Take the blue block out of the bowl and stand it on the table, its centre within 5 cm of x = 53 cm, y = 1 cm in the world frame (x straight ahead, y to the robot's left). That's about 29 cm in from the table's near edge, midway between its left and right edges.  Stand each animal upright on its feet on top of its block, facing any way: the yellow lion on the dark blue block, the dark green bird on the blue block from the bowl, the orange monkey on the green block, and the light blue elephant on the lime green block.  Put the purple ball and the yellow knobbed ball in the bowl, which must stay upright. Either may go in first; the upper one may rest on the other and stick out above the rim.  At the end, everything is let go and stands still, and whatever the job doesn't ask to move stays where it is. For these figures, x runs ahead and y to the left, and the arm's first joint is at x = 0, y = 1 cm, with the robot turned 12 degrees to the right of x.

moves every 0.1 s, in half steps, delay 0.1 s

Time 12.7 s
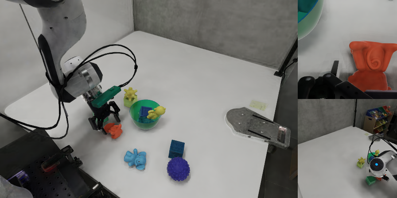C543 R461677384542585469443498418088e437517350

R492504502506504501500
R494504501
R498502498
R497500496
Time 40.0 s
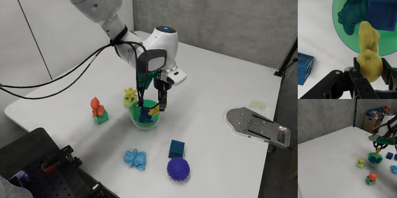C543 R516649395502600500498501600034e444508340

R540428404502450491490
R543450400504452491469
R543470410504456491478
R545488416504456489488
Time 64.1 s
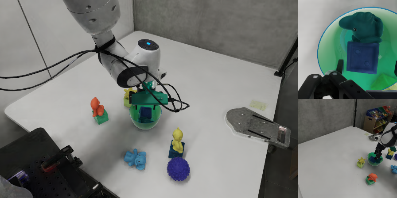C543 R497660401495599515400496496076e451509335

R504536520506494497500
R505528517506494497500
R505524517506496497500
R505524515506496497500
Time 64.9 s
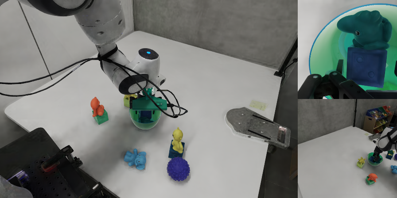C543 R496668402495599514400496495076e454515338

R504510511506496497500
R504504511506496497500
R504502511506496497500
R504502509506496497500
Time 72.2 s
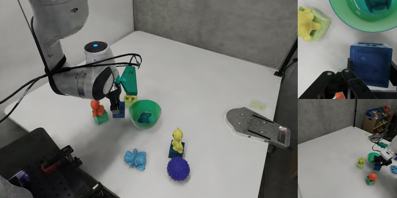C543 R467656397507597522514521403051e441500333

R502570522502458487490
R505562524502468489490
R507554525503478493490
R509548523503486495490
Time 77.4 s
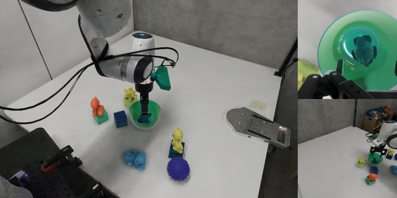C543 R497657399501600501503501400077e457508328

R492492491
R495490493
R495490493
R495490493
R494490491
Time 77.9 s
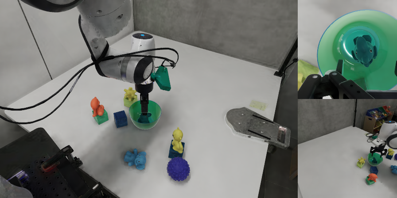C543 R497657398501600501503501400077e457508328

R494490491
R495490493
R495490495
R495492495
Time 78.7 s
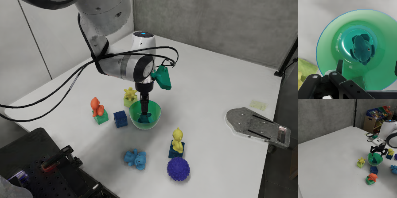C543 R496656398500600500504500400077e457507328

hold
hold
hold
hold
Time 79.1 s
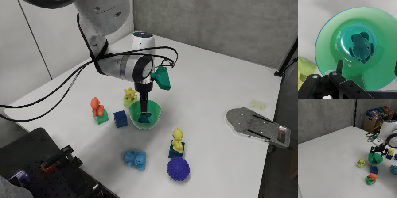C543 R496656397500600500504500400077e457507327

R502518502500492500492
R502534502500484500492
R502552502500480500494
R505566503500482500500
R509570506502484498500
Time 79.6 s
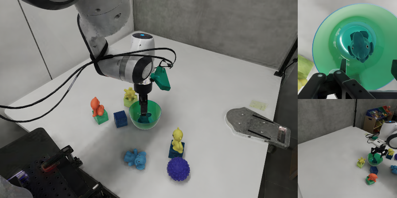C543 R494658396499600499510499401068e457508328

R516560509502488498500
R521554512503492495500
R522548516503494495500
R522546516503496495500
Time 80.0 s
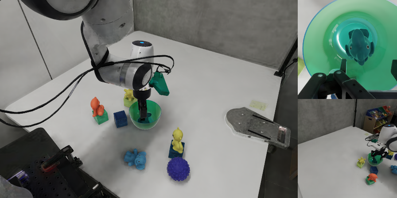C543 R493664395498600498515499401068e459512329

R522544516503496495500
R522542516503496495500
R520542517503496495500
R520542517501496496500
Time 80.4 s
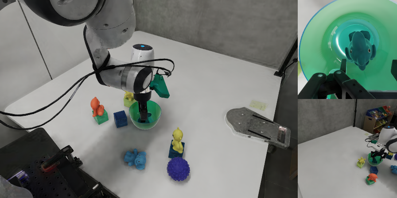C543 R494667395498600499515499401068e461514330

R520538517501496496500
R520532517501496494500
R520528517501496494500
R517524515503498493500
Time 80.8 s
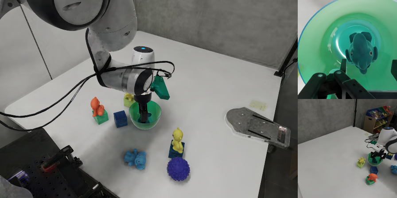C543 R494669395497600499515499401068e461515331

R517524515503498493500
R517524515501498494500
R513522512
R508516511
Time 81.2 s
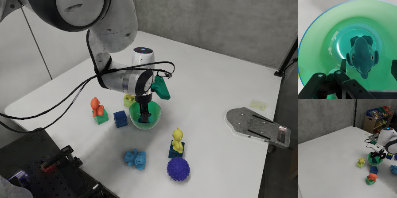C543 R495670396499600499517499401068e462517331

R505510507
R503502504
hold
R500494498
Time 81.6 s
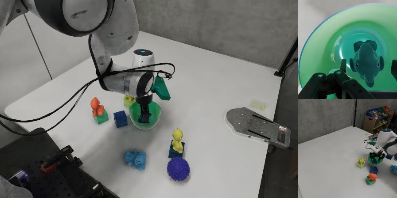C543 R496673398500600499517499401068e462519333

R500496498
R497496496
R497496496
R497496496
R497496496
R497496496
R497496496
R497496496
R497496496
R497496496
R497496496
R497496496
R497496496
R497496496
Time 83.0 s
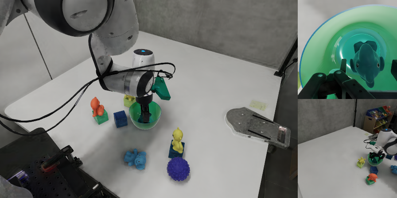C543 R496672398500600499516499401068e462519333

hold
hold
hold
hold
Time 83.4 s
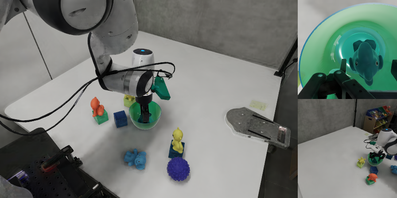C543 R496672397500600499516499401068e462518333

hold
R500502500500500502460
R500502500500500502460
R502502500500500502460
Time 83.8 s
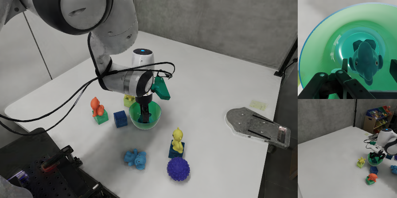C543 R496672397500600499516499401060e462518333

R500502500500500502460
R500502502500500502460
R500502500500500502463
R500502500500500500472
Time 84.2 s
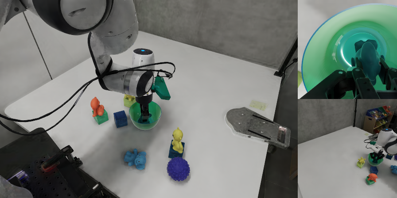C543 R496672397500600499516499401028e462518333

R498502500500498500472
R498504500500498500472
R498504500
R498502502
R498502502
hold
R498482502
R500462500
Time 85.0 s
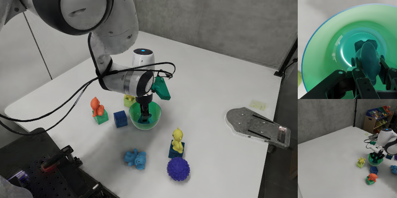C543 R496672397500600499516499401028e462518332

R500426500500500500490
R501394496500502500490
R488364492500508500490
R473346489502514498490
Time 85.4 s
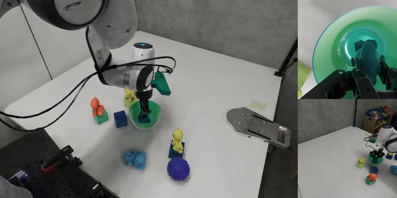C543 R496664399500600500516500401028e460513330

R440350487502518498490
R411360485500520498490
R395398484500522498490
R391430483500522498490
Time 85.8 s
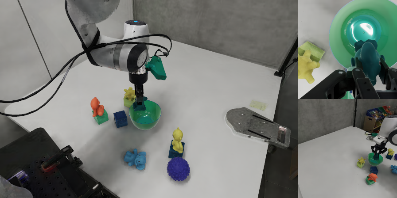C543 R489645400500600501511501401028e452501324

R401458485500520498490
R418494488502520498490
R436516494504518497490
R453528499506518497490
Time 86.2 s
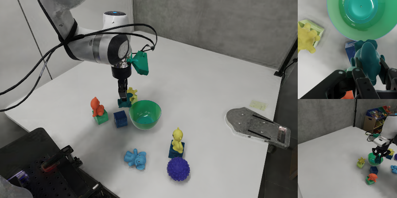C543 R474641398500600499504499400028e444494322

R476534503506516497490
R493534505505514495490
R504534509505512495490
R507532513505510495490
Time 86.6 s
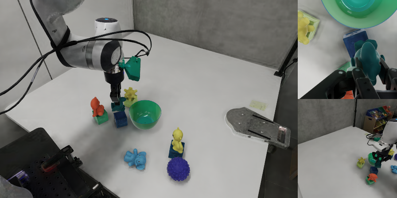C543 R468645397500600500499499400028e443494324

R507526515505508495490
R507522515506508497490
R509520517506508497490
R511520516505506495490
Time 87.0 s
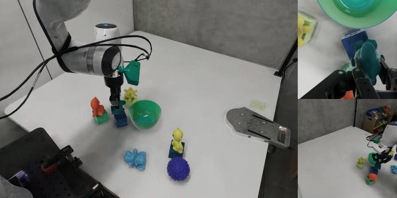C543 R467649396500600500498500400028e444496326

R514520518505506495490
R512516518505506495490
R512510520505506495490
R512506520505506495490
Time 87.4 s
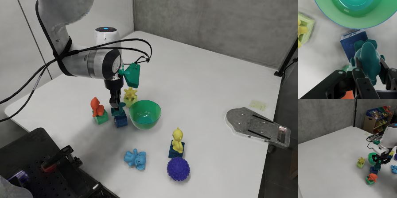C543 R467652396500600500498500400028e444497327

R514502522505506495490
R514502522506506497490
R514502520504506497490
R512502518504504497490
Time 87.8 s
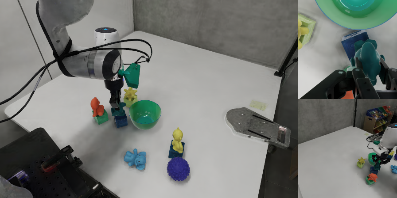C543 R467652397501600501497501400028e444498328

R509502513
R504502507
hold
hold
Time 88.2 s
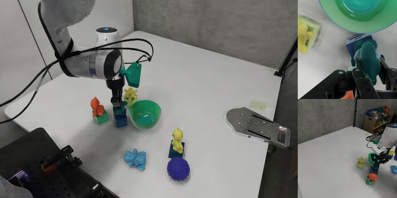C543 R468652399502600502495502400028e444499329

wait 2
R498508500498500500490
R496516501
R494520503496500501490
R494522503
R496522503
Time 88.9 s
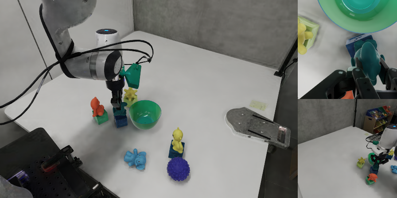C543 R468654399502600501495501400028e445500330

R498522502
R500516502498500500490
R500514502
R500514502
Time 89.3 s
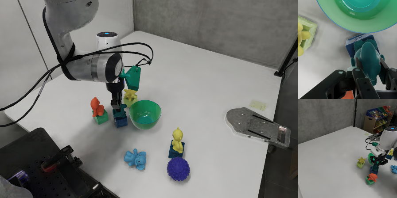C543 R468657399501600500495500400028e446502332

R500510502
R500506502
hold
hold
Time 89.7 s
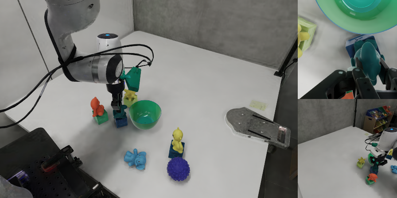C543 R468658399501600500495500400028e446503333

hold
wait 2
R500500498498500500540
R500500498498500500540
R500480500498500500540
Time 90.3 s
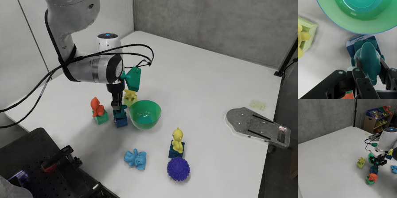C543 R468658399501600500495500400032e446503333

R500460498498500500540
R498422498498500500540
R495388493498500502534
R504376522498502502525
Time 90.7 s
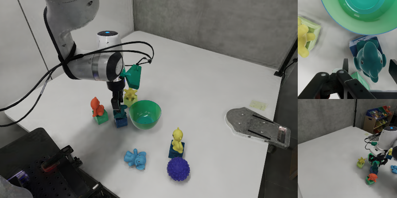C543 R468655401502600501495501400067e445501331

R515376546496502503516
R521414563496502503508
R521450577497502505500
R520482582497502507500
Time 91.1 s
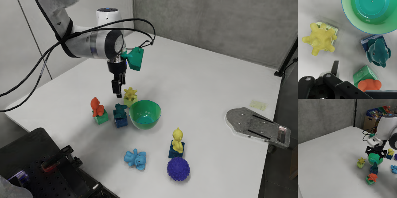C543 R472639410504600501492502400087e442496327

R512502561496500509500
R509518566496502511500
R509526567496502509500
R512526569498502509500
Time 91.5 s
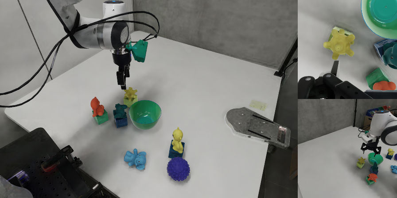C543 R475638419504600501491501400087e444500331

R506520552497502507500
R506524540497502507500
R506524529495504507500
R505524526495504505500
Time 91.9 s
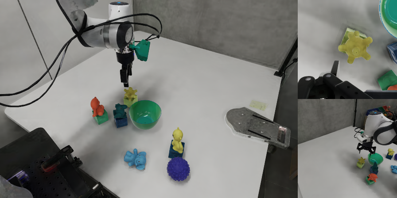C543 R477641427502600501490502400087e446506336

R504522522497504505500
R502518518497502505500
R498516511
R499516504
